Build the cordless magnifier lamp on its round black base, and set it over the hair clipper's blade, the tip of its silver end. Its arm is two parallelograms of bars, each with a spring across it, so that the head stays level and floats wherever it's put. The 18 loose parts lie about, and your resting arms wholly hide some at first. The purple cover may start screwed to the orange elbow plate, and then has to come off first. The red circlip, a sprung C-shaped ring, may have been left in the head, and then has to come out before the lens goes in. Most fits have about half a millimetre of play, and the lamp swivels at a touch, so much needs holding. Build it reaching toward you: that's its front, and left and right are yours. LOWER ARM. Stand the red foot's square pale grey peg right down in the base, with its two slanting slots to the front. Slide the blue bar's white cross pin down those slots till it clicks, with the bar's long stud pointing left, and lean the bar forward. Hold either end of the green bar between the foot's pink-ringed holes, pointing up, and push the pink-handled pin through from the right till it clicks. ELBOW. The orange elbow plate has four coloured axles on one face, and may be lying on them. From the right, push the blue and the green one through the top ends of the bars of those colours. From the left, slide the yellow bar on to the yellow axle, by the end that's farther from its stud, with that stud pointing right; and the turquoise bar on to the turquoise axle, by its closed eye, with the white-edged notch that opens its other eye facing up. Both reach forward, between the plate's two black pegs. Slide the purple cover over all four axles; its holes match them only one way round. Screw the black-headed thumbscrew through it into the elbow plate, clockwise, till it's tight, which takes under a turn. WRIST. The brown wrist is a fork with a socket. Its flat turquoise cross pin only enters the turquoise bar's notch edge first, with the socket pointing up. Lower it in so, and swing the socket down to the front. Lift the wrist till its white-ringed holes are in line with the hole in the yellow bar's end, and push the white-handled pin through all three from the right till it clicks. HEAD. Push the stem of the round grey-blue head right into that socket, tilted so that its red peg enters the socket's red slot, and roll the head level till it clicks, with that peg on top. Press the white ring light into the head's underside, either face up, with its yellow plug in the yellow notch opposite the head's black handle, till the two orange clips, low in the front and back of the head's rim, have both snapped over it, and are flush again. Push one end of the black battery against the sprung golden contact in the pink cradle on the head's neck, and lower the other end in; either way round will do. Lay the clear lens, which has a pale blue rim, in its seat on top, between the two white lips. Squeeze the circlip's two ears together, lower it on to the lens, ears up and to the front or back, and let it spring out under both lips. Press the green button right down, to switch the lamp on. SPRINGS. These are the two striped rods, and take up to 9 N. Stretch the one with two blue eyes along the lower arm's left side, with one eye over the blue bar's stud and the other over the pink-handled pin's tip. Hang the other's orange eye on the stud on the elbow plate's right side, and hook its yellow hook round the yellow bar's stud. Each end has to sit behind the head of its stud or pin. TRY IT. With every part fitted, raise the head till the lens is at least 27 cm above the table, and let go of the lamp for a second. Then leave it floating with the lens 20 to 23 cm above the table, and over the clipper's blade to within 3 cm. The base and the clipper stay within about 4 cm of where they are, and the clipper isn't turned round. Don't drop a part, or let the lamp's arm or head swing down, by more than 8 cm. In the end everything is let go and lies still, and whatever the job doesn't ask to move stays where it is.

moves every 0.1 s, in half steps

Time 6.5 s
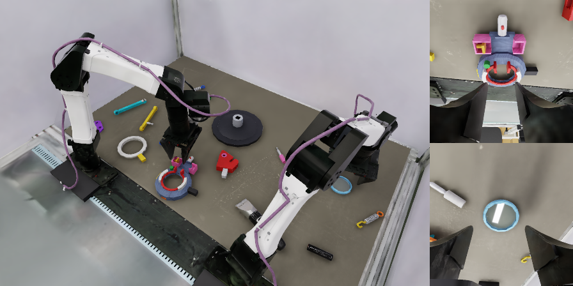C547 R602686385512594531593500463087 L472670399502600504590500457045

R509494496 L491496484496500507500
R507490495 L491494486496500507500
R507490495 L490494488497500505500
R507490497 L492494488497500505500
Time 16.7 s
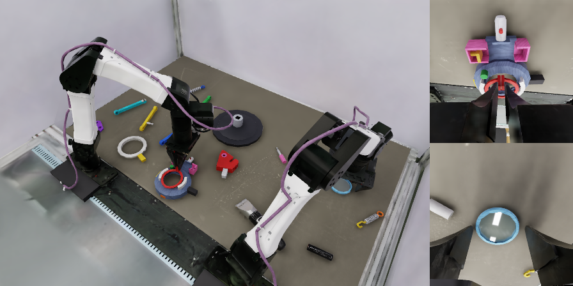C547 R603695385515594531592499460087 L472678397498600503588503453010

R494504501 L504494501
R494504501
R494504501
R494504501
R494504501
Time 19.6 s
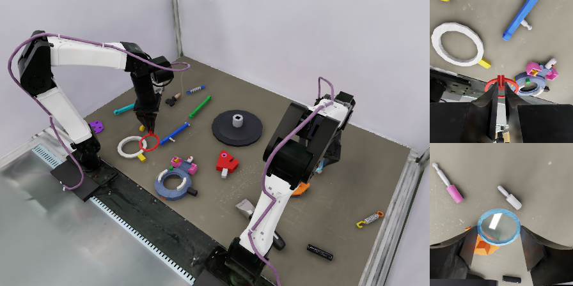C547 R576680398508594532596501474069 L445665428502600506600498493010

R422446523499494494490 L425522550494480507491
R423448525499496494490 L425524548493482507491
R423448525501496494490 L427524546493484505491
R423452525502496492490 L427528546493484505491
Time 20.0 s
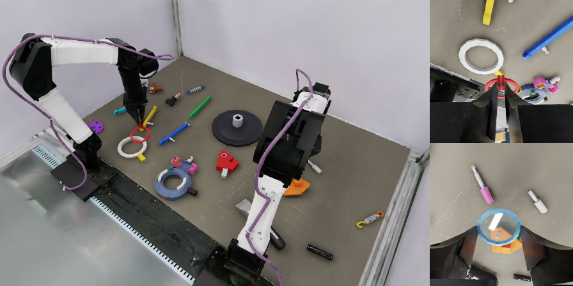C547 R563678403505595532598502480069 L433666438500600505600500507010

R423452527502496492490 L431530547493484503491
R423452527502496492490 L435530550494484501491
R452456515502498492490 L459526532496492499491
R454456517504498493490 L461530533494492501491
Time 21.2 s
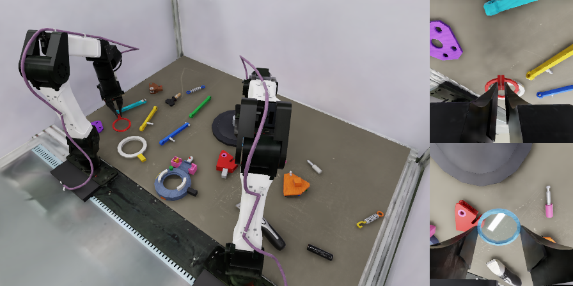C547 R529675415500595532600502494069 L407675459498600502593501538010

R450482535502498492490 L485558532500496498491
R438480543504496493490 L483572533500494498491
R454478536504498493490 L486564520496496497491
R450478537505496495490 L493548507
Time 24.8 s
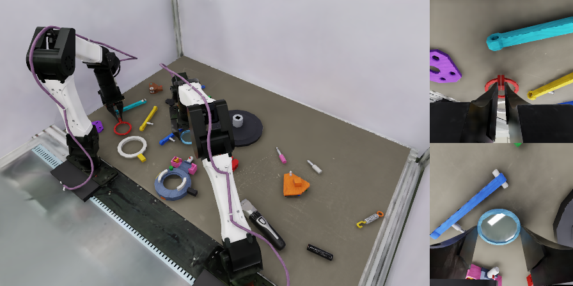C547 R476693440495594532599500517069 L404685463499600502592500539010

R504494499
R503500495
R503500495
R503500495
R503500495
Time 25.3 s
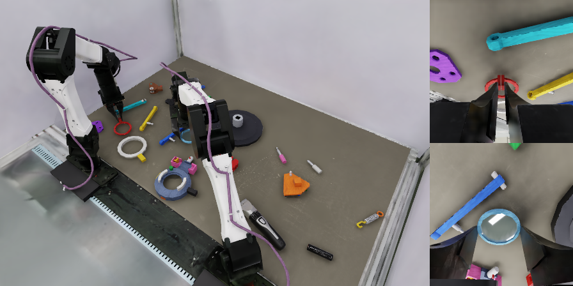C547 R476693440496594533599499516069 L404685463499600502592500539010

R503500495
hold
hold
hold
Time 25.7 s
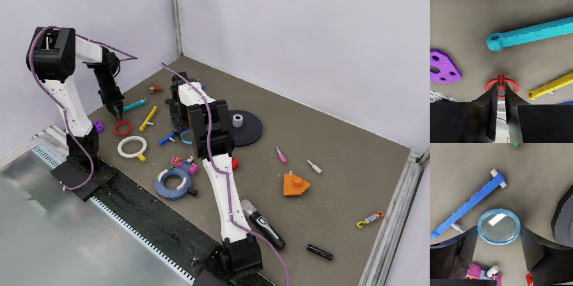C547 R476693440496595532599499516069 L404685463499600502592500539010

hold
R504504501 L500506500
R505510503498500500490 L500510500500500502491
R505512503 L500512500
R505516503496500499490 L502516500
R505522505 L504522503
R505520505 L504520503
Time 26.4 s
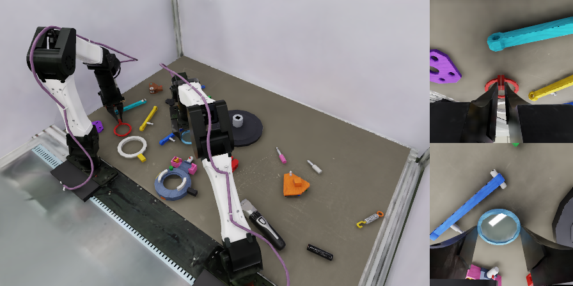C547 R476694440496595531599499516069 L404686463499600501592501539010

R504516503 L503514505
R504510503 L503508507
R502508502 L502506509
R504508503 L503506507
R502508502 L503506507
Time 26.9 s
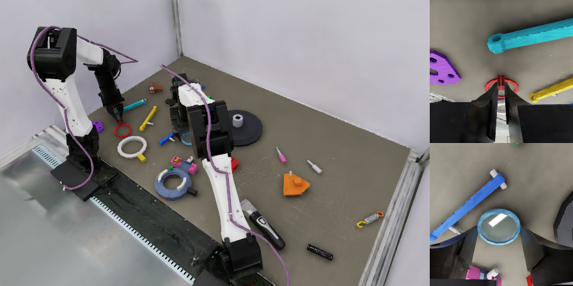C547 R476695440496595531599499516069 L404687462499600501592501539010

R502508502 L503506507
R502508502 L503506507
R502508500 L503506507
R502508500 L503506507
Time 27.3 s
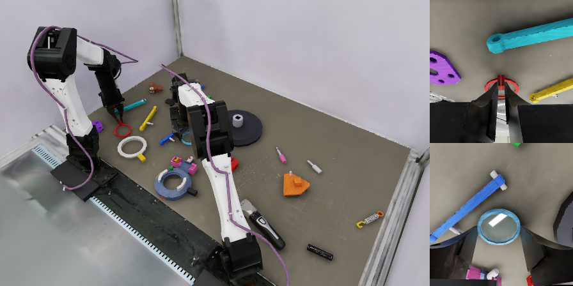C547 R476695440496595531599499516069 L404687462499600501592501539010

R502508500 L503506507
R502508500 L503506507
R502506500 L503506507
R500504500500500500514 L502502502
R500500500500500500514 L500500500500500500491
R501470494500502500513
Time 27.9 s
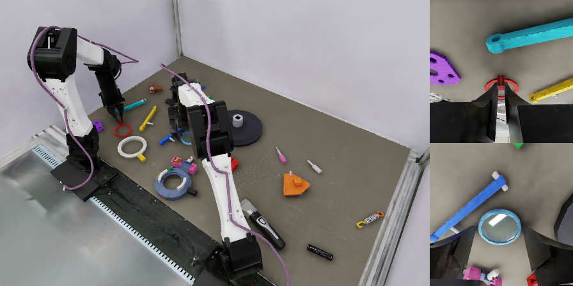C547 R476695440495595531599499517081 L404687462499600501592501539010

R507442487
R507434485
R523428468502516498500
R539428449504528499500
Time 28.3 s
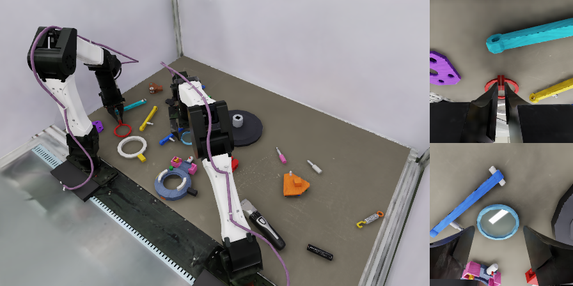C547 R477694437497596527599499515081 L404687462498600501592501539010

R544430444505532497500
R552422447513538498460
R551424459521544498460
R545442460519540498467
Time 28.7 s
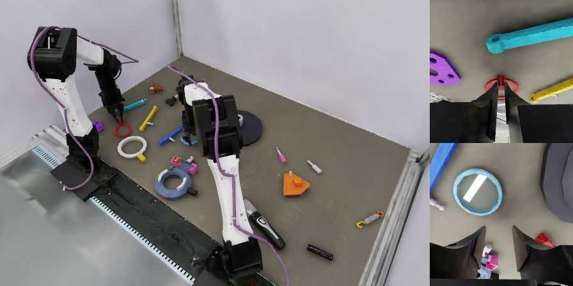C547 R486690424505597524600496498041 L404687462498600501592501539010

R548450457519542498494
R549454459521544498500
R544458462517540497500
R551452459519542498500
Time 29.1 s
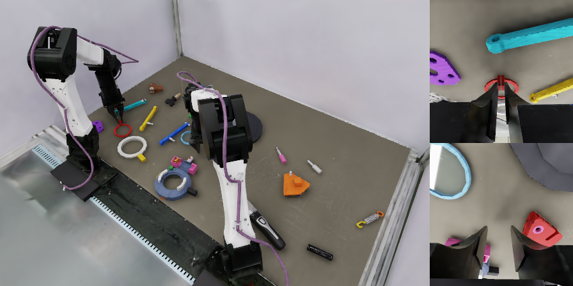C547 R492690417510596525598494484039 L404687462498600501592501539010

R553452460521546496500
R548460457517540495500
R553458452515542495500
R554460454517544495500
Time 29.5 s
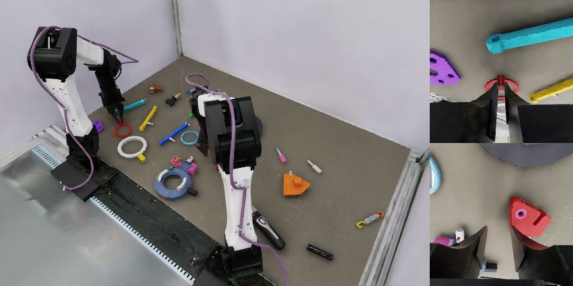C547 R500688409516595525593493465039 L404687462498600501592501539010

R550466455515540495500
R556466446514542493500 L500500500500500500536
R558466446516546493500 L500500500500500500536
R549472449514540493500 L500500500500500500531
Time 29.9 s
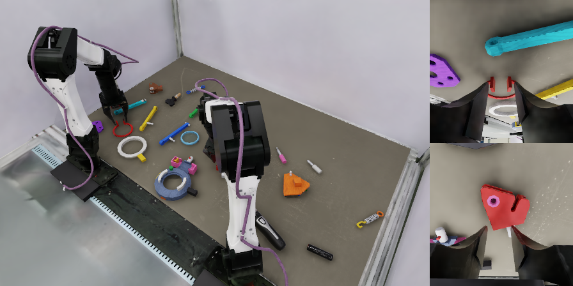C547 R506688401522595523587492451039 L404687463499600502592501539044

R552472447514540493500 L508468489
R553472452514540493500 L516438483496502501500
R552476445512538492500 L522416480496504501500
R556476444512540492500 L544418476500506500500
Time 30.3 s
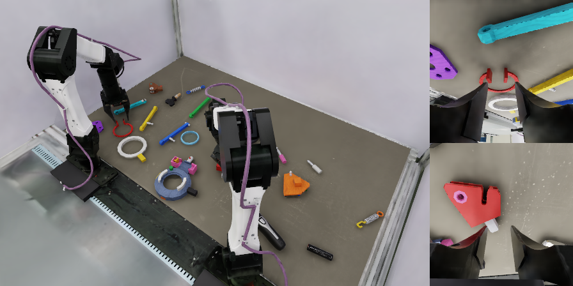C547 R513687394527594521577492437039 L407683462499600501593501536045

R554476444512540492500 L560436465500508500500
R555478442510540492500 L575458450498510502500
R542480455508530491500 L553470458496504501500
R542480453508530491500 L553476462498502502540
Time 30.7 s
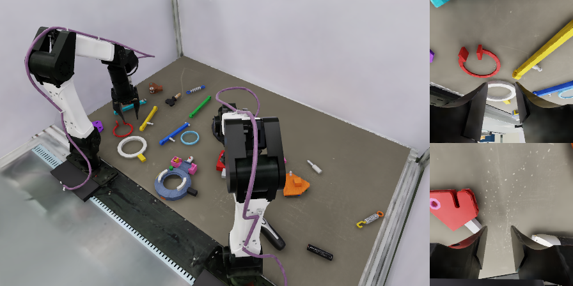C547 R519686388531593520566493426039 L419679457499600501596501527050

R544484446506532491500 L554480464500500500540
R553486431504536491500 L570482459502504500532
R544484444504530491500 L556482466502504500505
R544484444504530491500 L553482468502502500500
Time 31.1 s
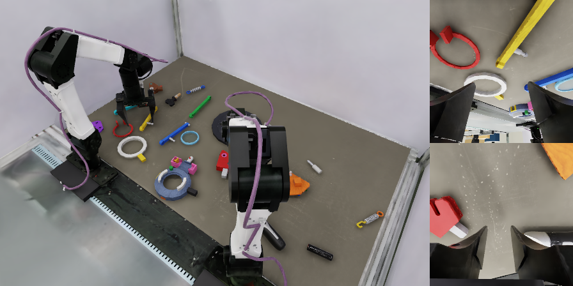C547 R524685382534592517556494417039 L429679452499600501598501521087

R543486439502530490500 L555484470502500500500
R551490429502536490500 L568484465502504500500
R543488439502528490500 L557484471
R541488439502528488500 L558484477502502500500
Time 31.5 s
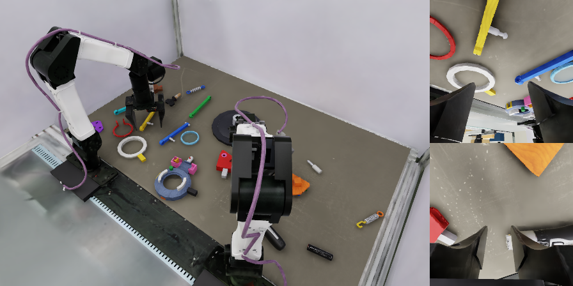C547 R530685376537592513544495410039 L438678445499600501599501515087

R541488437500530490500 L561486480502500500500
R550490426500534490500 L579486473502504500500
R541490437500530490500 L564486478
R540492435500528490500 L561486480502502502500
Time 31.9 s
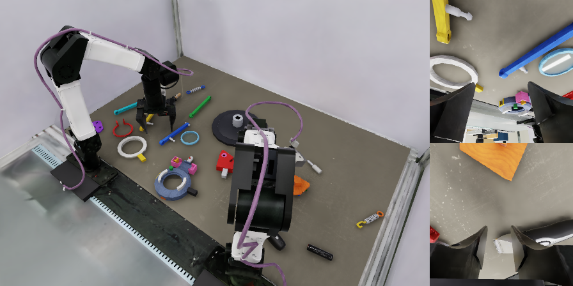C547 R536685370540591509532496405039 L449679440499600501599501510087

R540492435498530489500 L562486478502502502500
R548494424498534489500 L575486470502506502500
R539492437498528489500 L556486475
R535494436498526489500 L554486476502504502500
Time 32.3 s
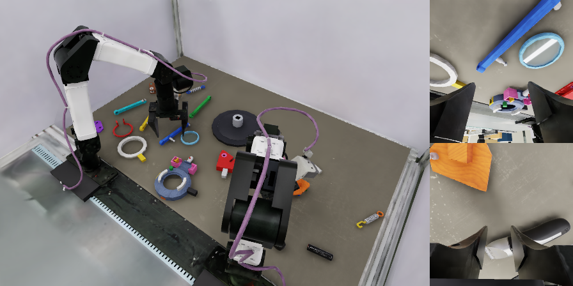C547 R541684363542591504518496402039 L460679436500600501600500504087

R536494434498528491500 L558486477502502502500
R542496425498532491500 L573484470504508503500
R535494436498528491500 L556486475502506502500
R531494437496526491500 L552486476501504504500
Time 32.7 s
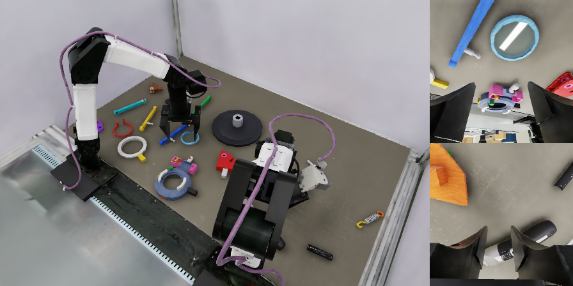C547 R547684357543590500505497400039 L471679431501600502600499498087

R532496435496526491500 L551486478501504506500
R540498424496532491500 L569486471503508505500
R530498435496526491500 L552486474503506505500
R529496439496524491500 L548486473503506505500
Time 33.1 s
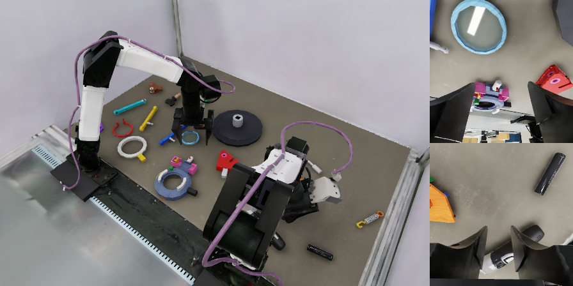C547 R553684350544590494490498400039 L482679426501600502600499492087

R531498437496524491500 L550484475503506507500
R537498428496528491500 L567484473503508507500
R530496441496522491500 L550488475501506506500
R529496447498520491500 L544488474501506506500
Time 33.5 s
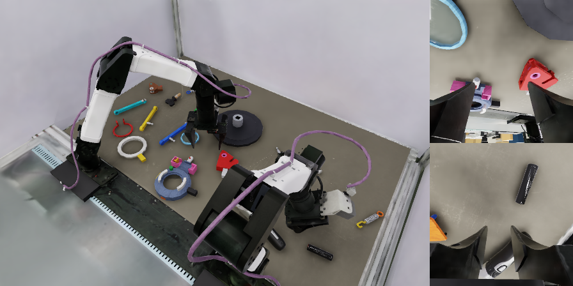C547 R558684343543589487477498403039 L493680421501600503599499487087

R531496447498520491500 L542486474502506509500
R537498440498526491500 L557484473503508507500
R527498448498520491500 L546486473503508507500
R521498459497516493500 L529488475502506509500
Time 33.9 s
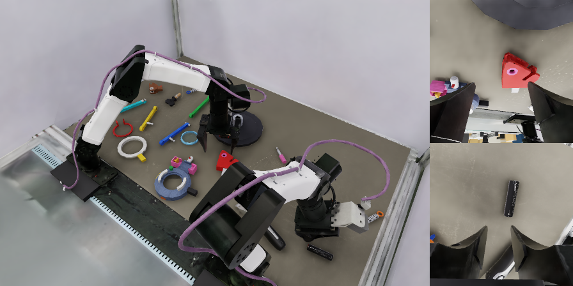C547 R564684336543589482464498407039 L504680415501600503598499481087

R515498464497512493500 L515486485502504511500
R515498464497514493500 L518484489502504509500
R513498468497512495500 L517486489503504507500
R509498473497508495500 L508486489503504507500
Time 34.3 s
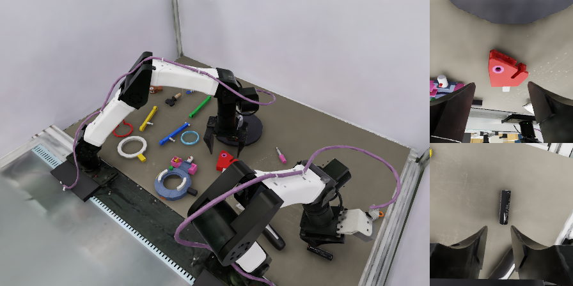C547 R566684332542588479458499409039 L509680413501600503598499478087

R507498475497508495500 L504486493503502507500
R506498479499506496500 L503484496503502507500
R504500480499506496500 L504486499503502507500
R504500482498506498500 L503486496503502507500
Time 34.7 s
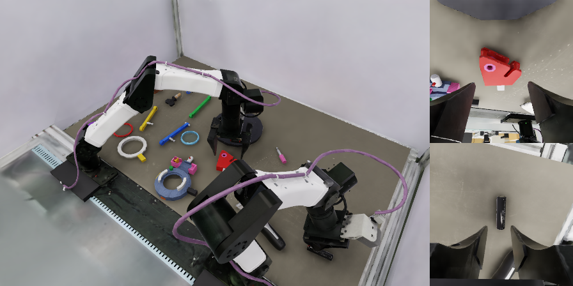C547 R568684330542588478454499411039 L512680412501600503597499477087

R503500484498506498500 L501488496503502507500
R500500488 L495488497503502507500
R498498491 L490486500503500507500
R497498495 L487486503503500507500
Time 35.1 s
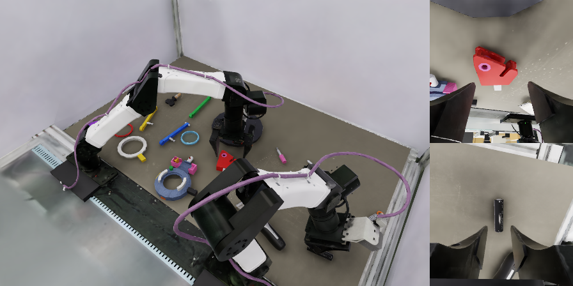C547 R569684328541588476452499412039 L513680411500600502597500476087

R497496495 L489484506503500505500
R497496495 L491486506
R497496495 L491486506
R497498495 L491488506
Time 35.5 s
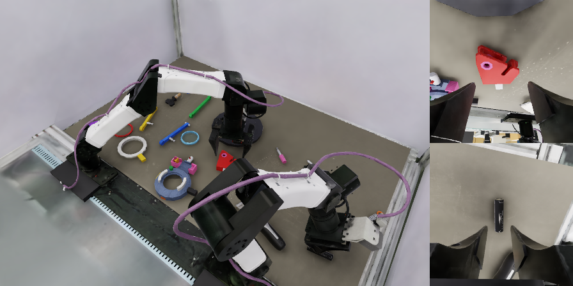C547 R569684328542588476452499412039 L513679411499600503597501476087

R497498495 L493490505
R497500495 L495494503
R497500495 L498496502
R497502495
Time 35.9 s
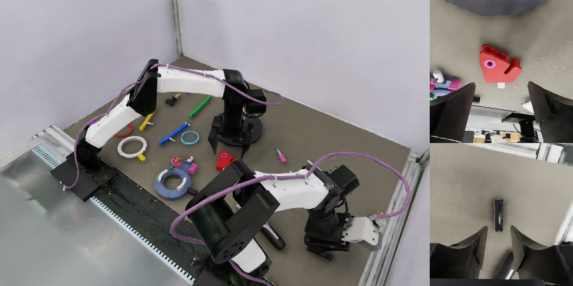C547 R569684328542588477452500412039 L512678411498600504597503476087

hold
hold
hold
hold
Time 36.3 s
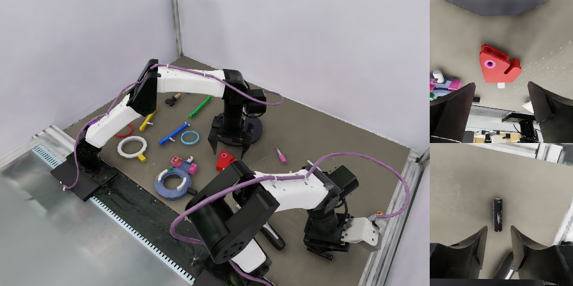C547 R568684328542587476452499412038 L512678411498600504597503476087

hold
hold
hold
R504516501 L500516502498498500500
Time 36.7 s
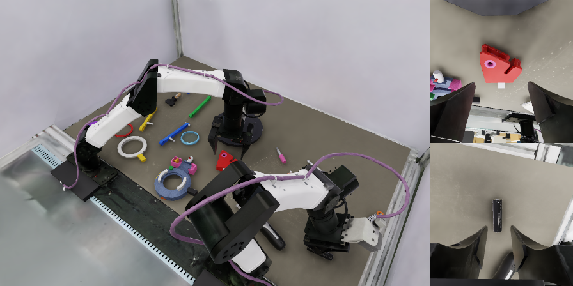C547 R568684328543587476452499412038 L512679411498600504597503476087

R508530502 L502530502
R510540502 L505538503496498497500
R512540502 L513532505495498493500
R513528505 L517520506496498491500
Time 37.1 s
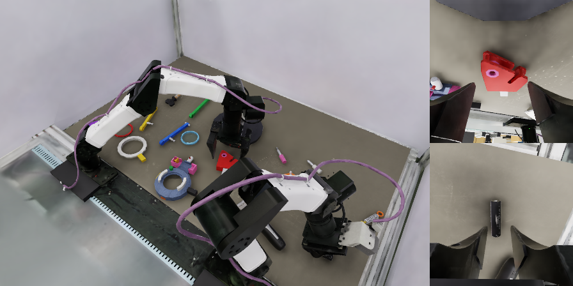C547 R568689327542588475452498412038 L510685411496600504597505476087

R515520505 L515516505496498491500
R515518505 L514512503496498491500
R512522502 L512514502495498493500
R508520500 L512506500495498493500
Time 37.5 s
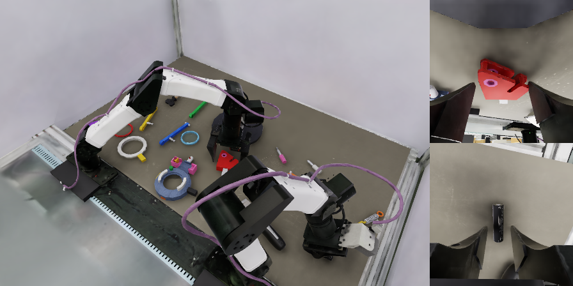C547 R569692328542587476452499412038 L511688411497600504597504476087

R508520500 L514502501495498493500
R508518500 L510506500497498493500
R508518502 L508508502497498495500
R506514501 L506506501
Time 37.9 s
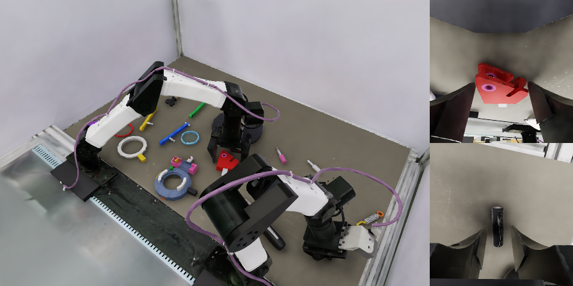C547 R570694327543587476452499412038 L511690411497600504597504476087

R506510501 L510498502495498495500
R504506501 L510496502495498495500
R502506500 L508496502495498495500
R502506500 L506496501
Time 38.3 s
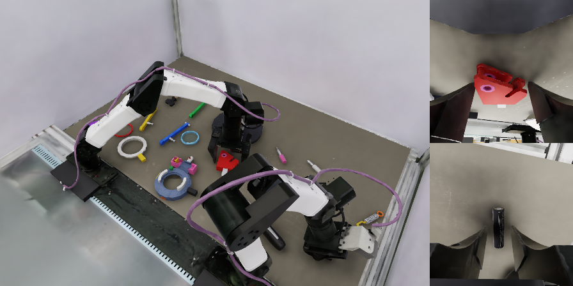C547 R570694327543587476452499412038 L511690411498600504597503476087

R502506500 L506496501
R502506502 L506494501
R500504502 L506494499
R499502504 L506494501
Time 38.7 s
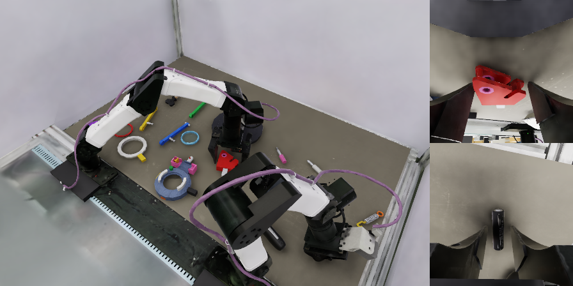C547 R571694327543587475452499412038 L512690411499600502597501477087

L502494500
L500494500
L500494500
L500494500
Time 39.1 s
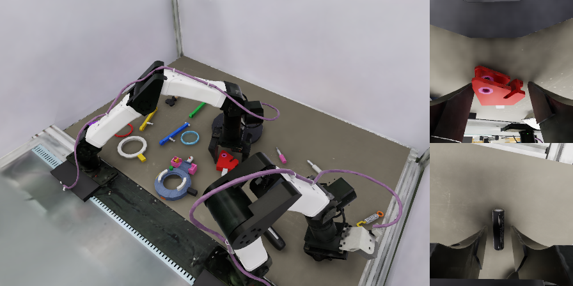C547 R571694327543587476452499412038 L512690411499600502597501477087

L500494500
L500494500
L500494500
L500494500
L500496500
hold
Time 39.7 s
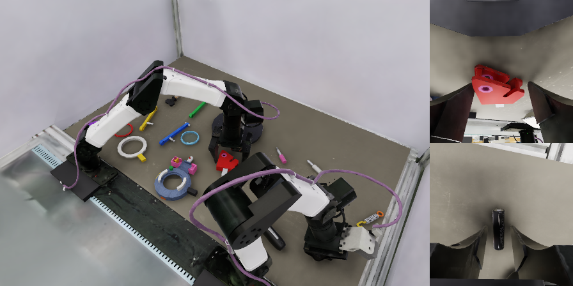C547 R571695327543587476452499412038 L512690411500600502597500477087

hold
hold
R500500500500500500461 L498500500500500502460
R500498500500500500461 L500500500500500502460
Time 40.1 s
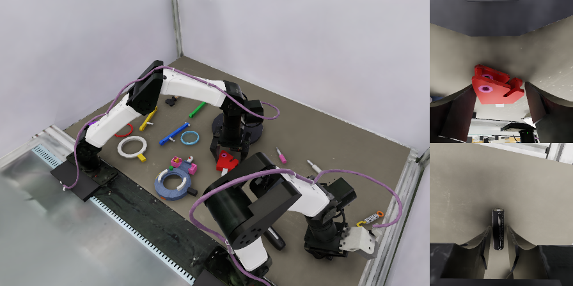C547 R571694327543587475452499412022 L512690411500600502597500477073

R504470511502498498475 L500488500500500500460
R506442522507498497483 L500478500500500500460
R509420528509496498483 L500468500500500500460
R520414553516494491483 L502460502500500498460
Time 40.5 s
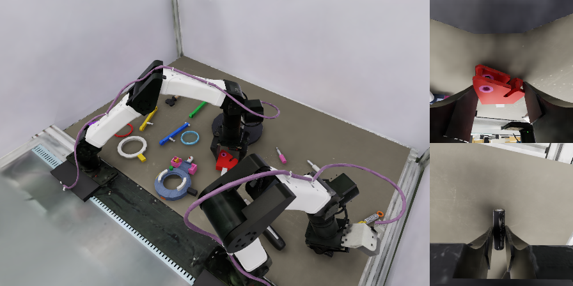C547 R571689329543588478453501412018 L512688411499600502597501477070

R524426574520492490490 L501454504
R517446585524490493490 L499454506503502496490
R514456593526490493490 L498454510503504495490
R517460597530492492490 L499456514504506491490
